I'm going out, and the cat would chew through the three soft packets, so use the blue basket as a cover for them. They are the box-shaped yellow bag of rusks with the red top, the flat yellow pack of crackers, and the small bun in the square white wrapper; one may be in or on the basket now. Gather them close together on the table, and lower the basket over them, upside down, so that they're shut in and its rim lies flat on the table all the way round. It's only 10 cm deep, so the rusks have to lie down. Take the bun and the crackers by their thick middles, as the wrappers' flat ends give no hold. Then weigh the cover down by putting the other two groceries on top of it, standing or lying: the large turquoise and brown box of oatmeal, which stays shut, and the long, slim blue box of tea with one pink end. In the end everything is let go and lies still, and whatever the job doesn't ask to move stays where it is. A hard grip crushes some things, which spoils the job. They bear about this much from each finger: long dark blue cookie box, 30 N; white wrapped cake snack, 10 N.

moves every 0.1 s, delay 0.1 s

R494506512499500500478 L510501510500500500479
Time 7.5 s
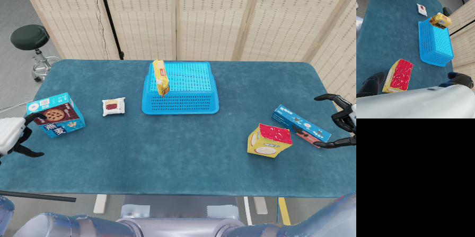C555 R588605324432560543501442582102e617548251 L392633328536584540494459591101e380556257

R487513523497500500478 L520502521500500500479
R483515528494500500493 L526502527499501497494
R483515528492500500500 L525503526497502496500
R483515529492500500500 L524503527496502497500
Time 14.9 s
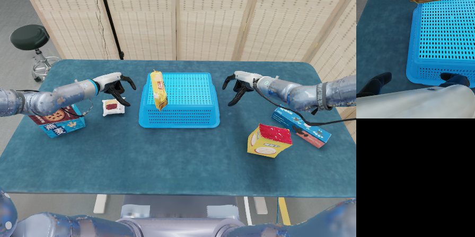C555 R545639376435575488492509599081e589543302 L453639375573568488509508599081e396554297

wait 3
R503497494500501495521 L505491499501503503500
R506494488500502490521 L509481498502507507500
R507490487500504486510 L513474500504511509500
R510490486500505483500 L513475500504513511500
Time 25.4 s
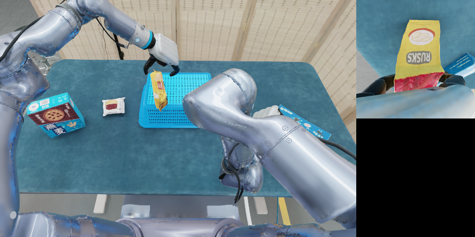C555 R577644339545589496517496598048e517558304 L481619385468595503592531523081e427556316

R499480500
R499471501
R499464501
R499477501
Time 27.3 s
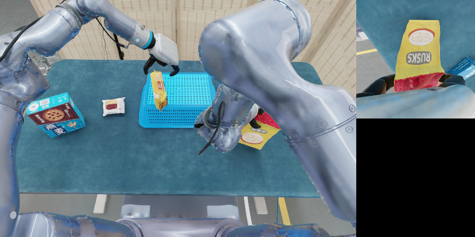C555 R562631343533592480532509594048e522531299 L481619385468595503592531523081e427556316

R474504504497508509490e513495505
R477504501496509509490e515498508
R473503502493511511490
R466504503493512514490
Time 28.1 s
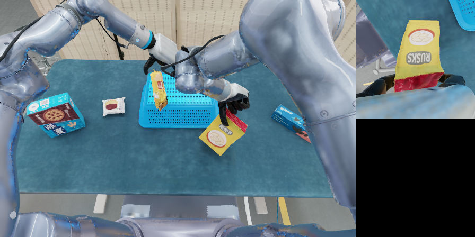C555 R539634344494590458551539577048e532530305 L481619385468595503592531523081e427556316

R476502493492511514490
R478503490492511514490e521506509
R480503488492511514490
R484504486492510514490
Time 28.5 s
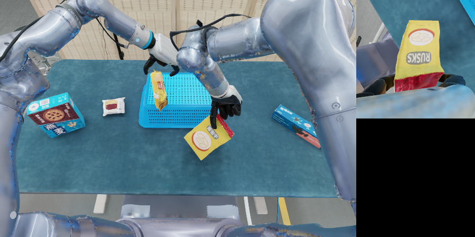C555 R529635340471581450552558563048e539532308 L481619385468595503592531523081e427556316

R486504485492510514490
R488506484492509515490
R488508483492509515490
R490509484491509515490
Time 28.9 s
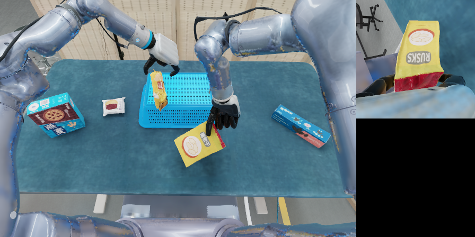C555 R525638333448567447547574548048e549534310 L481619385468595503592531523081e427556316

R490511484491509515490
R490513486492510514490
R489514486491509515490
R488516488491508515490e529530504
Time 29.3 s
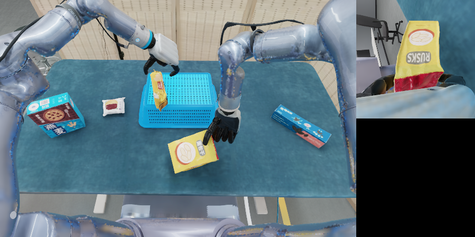C555 R521643326430548447535588532048e560540312 L481619385468595503592531523081e427556316

R488518489491509515490
R487520491490509515490
R486521493490509514490
R488521496493507511490
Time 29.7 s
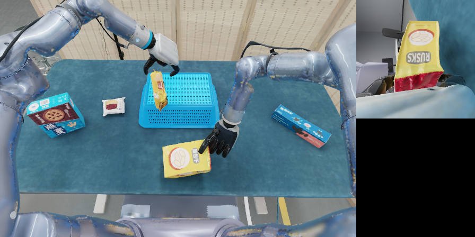C555 R516652321415522452517598514048e570555312 L481619385468595503592531523081e427556316

R492522498495505507490
R495518500498503504490
R497514500
R497507502500500501533
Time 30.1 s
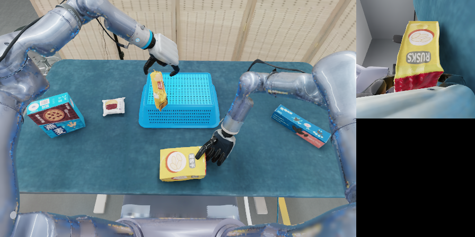C555 R515659320412514454511599509048e571565312 L481619385468595503592531523081e427556316

R498502502500500500533
R498499500500500500522
R498499501500501501506
R498500502
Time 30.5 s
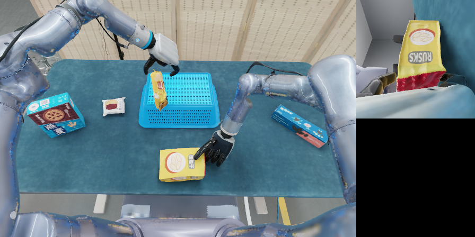C555 R515660320412514454511599509067e570566312 L481619385468595503592531523081e427556316

R499500502
hold
R505500503
R511500507
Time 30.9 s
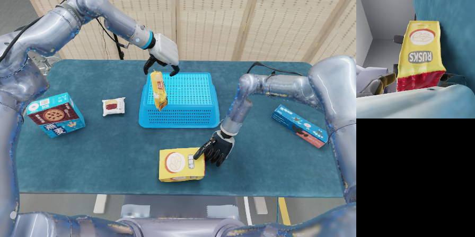C555 R515660321412514454510599509067e570567312 L481619385468595503592531523081e427556316

R519500510
R522500511
R523492512
R523484511
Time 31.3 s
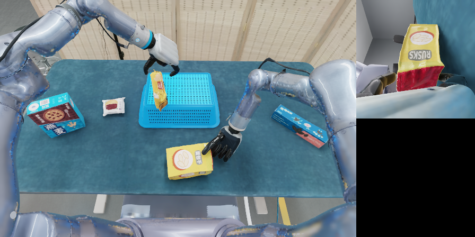C555 R524659325412514454511599509067e572567311 L481619385468595503592531523081e427556316

R518467510
R512455507
R506449504e516471496
R504449503e514473495
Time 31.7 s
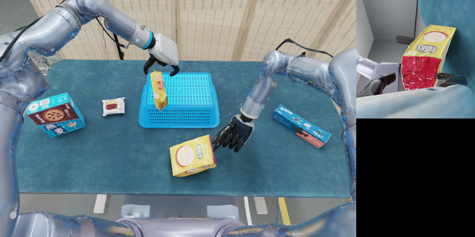C555 R529645328412514455511599509067e575560311 L481619385468595503592531523081e427556316

R504471501
R503493500
R501501499
hold
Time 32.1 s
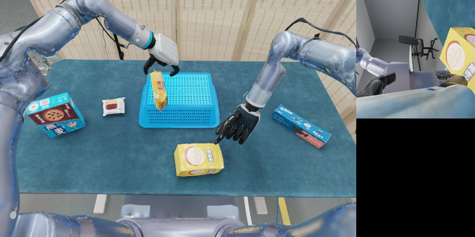C555 R530635329412513455510599509068e579554310 L481619385468595503592531523081e428556316

hold
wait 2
L499507501499501499500
L498514502499501497500
L499520500498500497500
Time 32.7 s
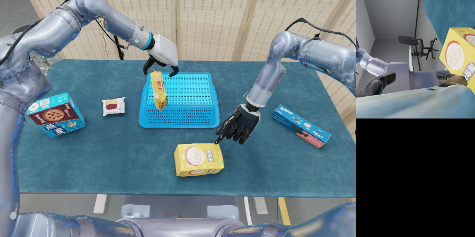C555 R530635329412514455510599509068e578555310 L480621386468595503593530522081e428557316

L498523500
L497524500
L498523500
L498518500
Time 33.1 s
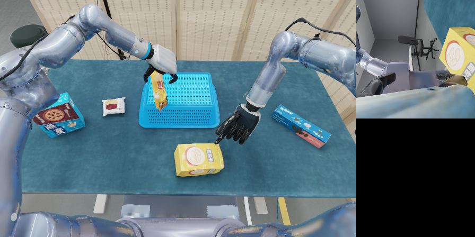C555 R530635329412514455511599509068e578555310 L479630386470595502593529521081e429562316

L499514500
L499507501500500500460
L500502501500500500460
L501499501500500500460
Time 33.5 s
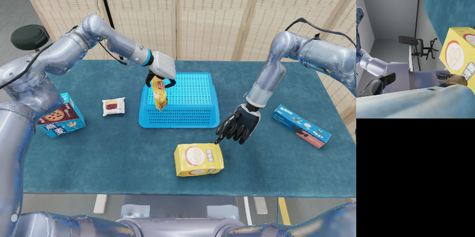C555 R530635329412514455511599509068e578555310 L478635386470595501593529522049e429565316

L501499500500500500463
L501499500501500499471
L501499500501500499471
L499500501500500500471
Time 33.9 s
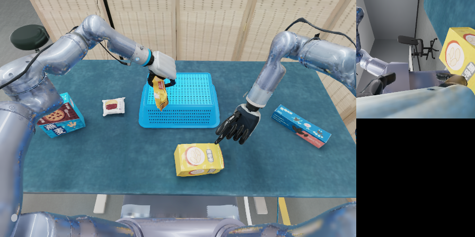C555 R530635329412514455511599509068e578555310 L479635386470596502593529522035e429565316

L500495501
L502490499
L501483500
L501479500
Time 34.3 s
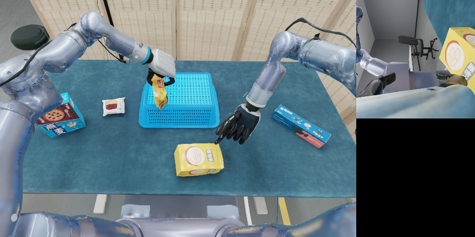C555 R530635329412514455511599509068e578555310 L478632386470595501593529522035e429563316

L501470500
L501463500
L501476501
L501493500
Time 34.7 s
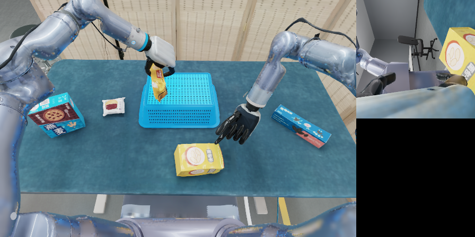C555 R530635329412514455511599509068e578555310 L479621386470596501593529522035e428558316

hold
hold
hold
hold
hold
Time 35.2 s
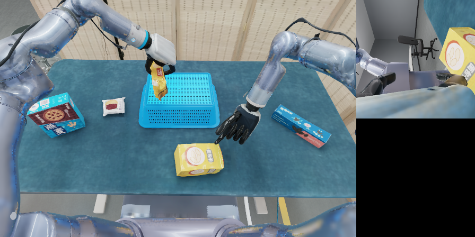C555 R530635329412514455511599509068e579554310 L479620386470596502593529521035e428557316

hold
hold
R503501508505499500508 L506497496501495500490
R506503517509499500508 L511495491501490500490
R507503524514499501506 L516496487504488501490
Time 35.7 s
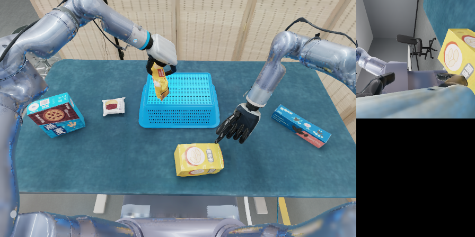C555 R531636331412516454511599513071e579554309 L481619384471596499592528527035e425555315

R507503526517499501500 L517499485505484502490
R506502526519499501500 L519502484505485502490
R506501526519499502500 L517502486506486503490
R504500515511499501500 L510500492505493503490
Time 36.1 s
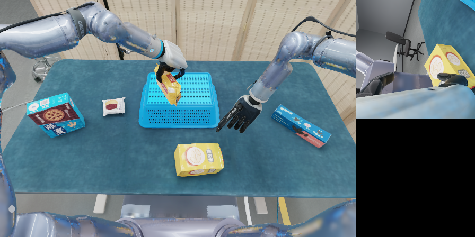C555 R533637341413525457509593537072e585550306 L489620376473596492581527551035e422546313

R504500515511499501500 L510501492505493503490
R503500519516499501500 L515505486503485501490
R506500525519499501500 L518507483505486503490
R506500524519498501500e518503487 L516509484504485503490
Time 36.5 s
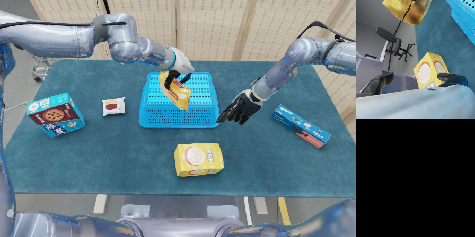C555 R535637348413532462507583555072e590548302 L494622370475596489569526567035e429541314

R507500523519497502500e518506487 L514512484503484502490
R507500523519497502500 L515513483502483501490
R507500524518498502500 L514517483502483501490
R508501523518497501500 L514519483501482500490
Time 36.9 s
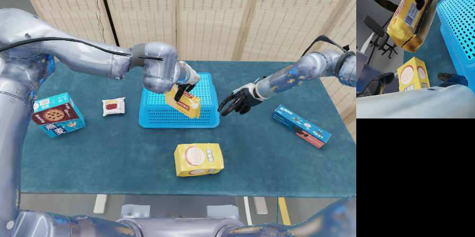C555 R537638358414540468503566575072e596549297 L501628363478596485549524584035e442546317

R508501524518497501500 L512522484500482501490
R508502523518497502500 L512524485500482501490
R508504523518497503500e513528488 L512527484499482500490
R509504524518498503500 L511530484499482500490
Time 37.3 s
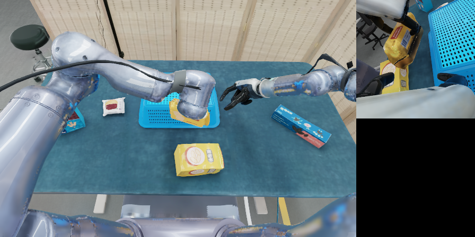C555 R541639367415546475497544590072e600555294 L506637356484597480525524594035e459554316

R505502516510500502500 L507518491499489500490
R505502516509499502500 L507519492498491500490e522511490
R507503521513497502500e502556482 L510525492498487499490
R506503517509501505500 L510525488498490500490
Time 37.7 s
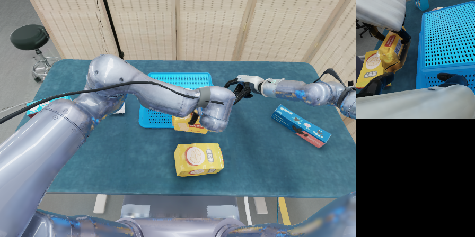C555 R544640375416551480492525597072e602569289 L509647352489596475506526596035e470561312

R505505521510500505500 L507523493499492500490
R506507530514498504500 L505524497499493500490
R503504522508501507500 L504518496498496500490
R496499508502501506500 L503513497
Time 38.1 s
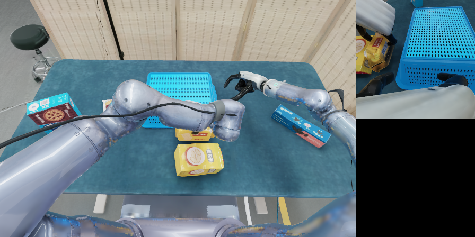C555 R547644385415551487489507599072e596590285 L512658349493595471495529596035e478569306

R497497502 L501512500
L501508500500500500528
L500502501501500500528
L500499501501500500519
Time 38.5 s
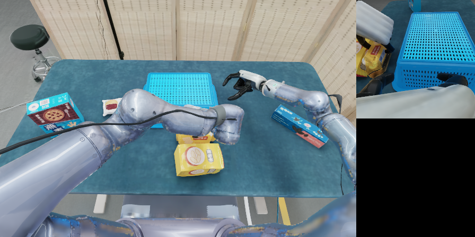C555 R547644386414550488489506599072e594593286 L512661349494595471494529595041e480572304

L500499500500500500505e503495500
Le503495499
hold
hold
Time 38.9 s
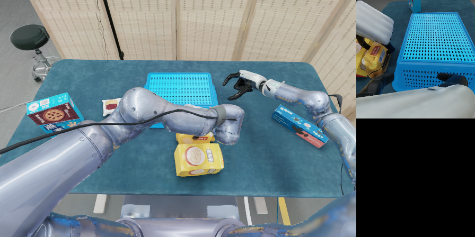C555 R547643386414550488489506599072e594593286 L512661349494595471494529596049e480571305

L499495500
L499490501
L500482502
L501478502
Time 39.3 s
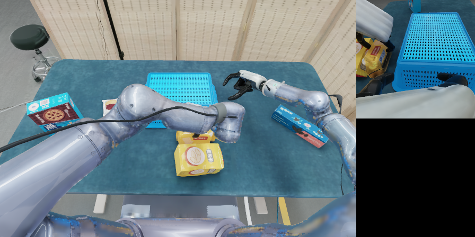C555 R547643386414549488489506599072e594593286 L512658350493595471494529596049e480569305

L501484501
L501488500
L500488500
L501487501
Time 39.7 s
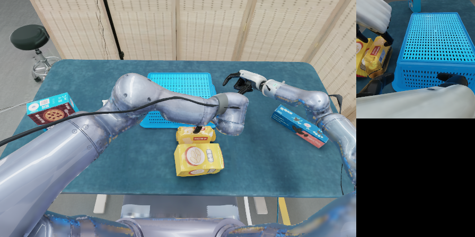C555 R547643386414549488489506599072e594593286 L512651350494595471494529596049e479564307

L501489500e502488500
L501492499
L500493500
L500494500
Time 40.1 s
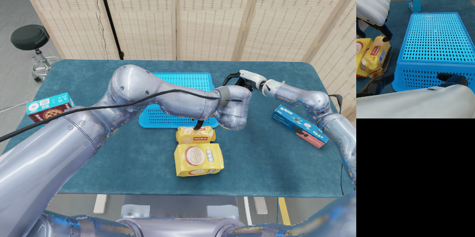C555 R547643386414549488489506599072e594593286 L513647351494596471494529596049e478560307

L500493500
L500493500
L500496499
hold
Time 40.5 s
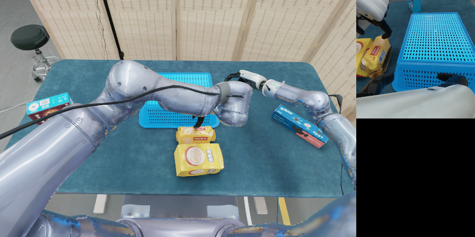C555 R547643386414549488489506599072e594593286 L512645351494596471494528596049e478559308

hold
hold
hold
hold
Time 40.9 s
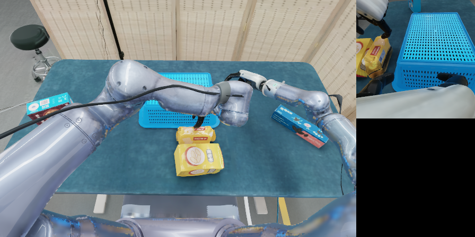C555 R547643386414549488489506599072e594593286 L513644351494595471494529596049e478559308

hold
hold
L487497501504500501540
L473494501507499502540
